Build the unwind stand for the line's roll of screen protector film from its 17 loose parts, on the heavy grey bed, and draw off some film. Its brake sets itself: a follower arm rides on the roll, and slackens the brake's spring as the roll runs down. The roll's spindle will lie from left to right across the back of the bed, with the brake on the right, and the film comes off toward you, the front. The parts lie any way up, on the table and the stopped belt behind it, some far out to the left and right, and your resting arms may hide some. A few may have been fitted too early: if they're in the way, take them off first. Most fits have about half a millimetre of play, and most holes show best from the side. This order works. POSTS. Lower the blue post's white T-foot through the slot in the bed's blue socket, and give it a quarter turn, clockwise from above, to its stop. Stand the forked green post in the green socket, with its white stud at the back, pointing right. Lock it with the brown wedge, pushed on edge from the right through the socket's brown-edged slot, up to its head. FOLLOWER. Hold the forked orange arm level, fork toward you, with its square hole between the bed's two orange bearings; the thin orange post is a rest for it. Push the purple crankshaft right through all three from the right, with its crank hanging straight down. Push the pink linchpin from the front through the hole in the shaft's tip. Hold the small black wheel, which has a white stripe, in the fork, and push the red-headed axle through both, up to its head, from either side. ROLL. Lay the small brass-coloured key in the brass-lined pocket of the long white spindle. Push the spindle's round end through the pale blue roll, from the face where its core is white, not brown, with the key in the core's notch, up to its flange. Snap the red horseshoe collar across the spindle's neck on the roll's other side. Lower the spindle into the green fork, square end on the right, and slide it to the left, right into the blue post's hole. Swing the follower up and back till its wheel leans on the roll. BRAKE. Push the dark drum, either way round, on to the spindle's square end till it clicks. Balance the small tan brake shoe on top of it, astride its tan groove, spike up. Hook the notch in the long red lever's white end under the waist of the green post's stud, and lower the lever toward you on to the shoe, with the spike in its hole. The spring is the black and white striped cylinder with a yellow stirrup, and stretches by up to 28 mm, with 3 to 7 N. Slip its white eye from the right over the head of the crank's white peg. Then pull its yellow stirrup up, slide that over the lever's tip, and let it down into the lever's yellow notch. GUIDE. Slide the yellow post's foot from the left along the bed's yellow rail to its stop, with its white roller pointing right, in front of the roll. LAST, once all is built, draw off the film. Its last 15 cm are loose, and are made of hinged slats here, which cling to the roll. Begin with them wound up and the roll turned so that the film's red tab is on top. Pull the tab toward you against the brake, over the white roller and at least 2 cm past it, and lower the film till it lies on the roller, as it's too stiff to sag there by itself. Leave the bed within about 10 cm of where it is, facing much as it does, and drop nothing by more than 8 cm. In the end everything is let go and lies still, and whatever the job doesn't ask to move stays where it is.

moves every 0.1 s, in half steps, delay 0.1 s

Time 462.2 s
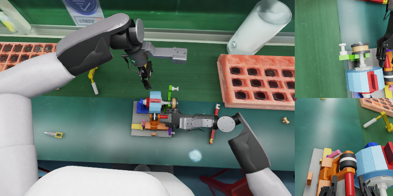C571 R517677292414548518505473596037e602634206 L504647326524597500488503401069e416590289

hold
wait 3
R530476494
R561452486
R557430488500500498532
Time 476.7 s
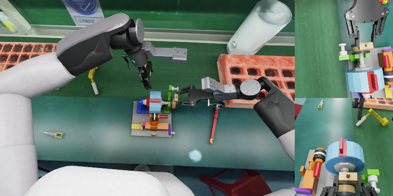C571 R532662310414550505503497600031e615603234 L504647326524597500488503401069e416590289

R500512500
hold
hold
hold
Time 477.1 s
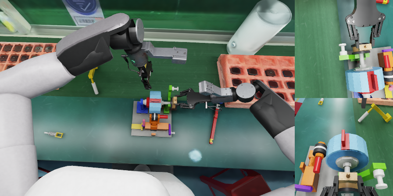C571 R532666309414550504503497600031e614604236 L504647326524597500488503401069e416590289

R500504502502498498490
R502506502502498496490
R502506502
R502506500
R500508500
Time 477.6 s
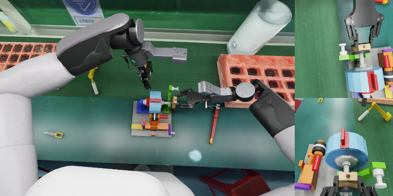C571 R532667310415552504503496600031e614604236 L504647326524597500488503401069e416590289

R500510498
R500512498
R500510498
R500508498
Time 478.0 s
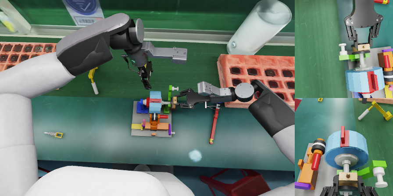C571 R532668310415552504502496600031e614605237 L504647326524597500488503401069e416590289

R500510498
R500512498
R500512498
R500510498
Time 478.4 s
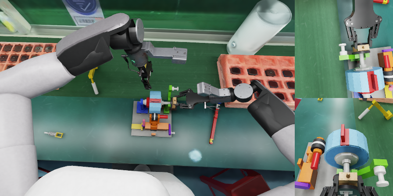C571 R532670310415552504502496600031e614605237 L504647326524597500488503401069e416590289

R500512498
R500508498
R500508498
R502506500
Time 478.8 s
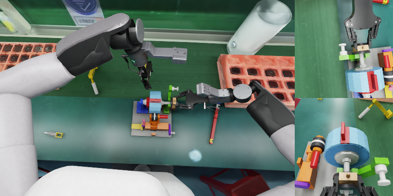C571 R532671310415552504502496600031e613606237 L504647326524597500488503401069e416590289

R502508498
R500508498
R500506498
R500506498
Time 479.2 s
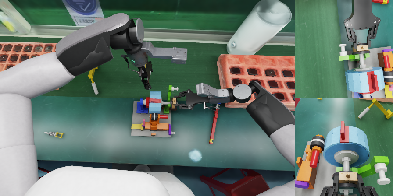C571 R532672310414552504502496600031e613606237 L504647326524597500488503401069e416590289

R500500500
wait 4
R500500498
R500500496
R500500496
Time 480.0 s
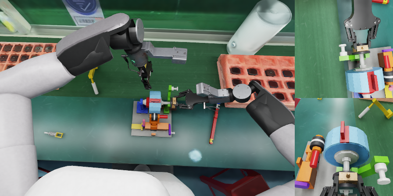C571 R532672310415552504502496600031e613606238 L504647326524597500488503401069e416590289

hold
hold
hold
R500502498500500502518
